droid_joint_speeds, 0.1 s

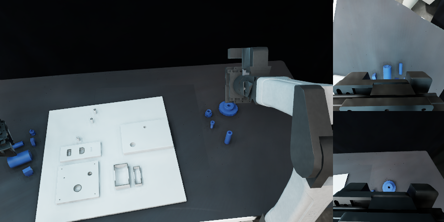R joints -6 97 59 -3 0 0, 432 -294 88, 75 -8 -66, -10 -99 0, 36. L joints 20 106 79 -57 -7 -89, 349 351 76, 6 15 -99, 94 32 11, 33. Camera -115 0 707, 64 -10 -76, -15 -99 0

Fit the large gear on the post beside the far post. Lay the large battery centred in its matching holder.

[0.00, 0.24, -0.02, 0.24, 0.01, 0.01, 0.37, 0.03, 0.21, 0.08, 0.02, 0.03, 0.03, 0.31]
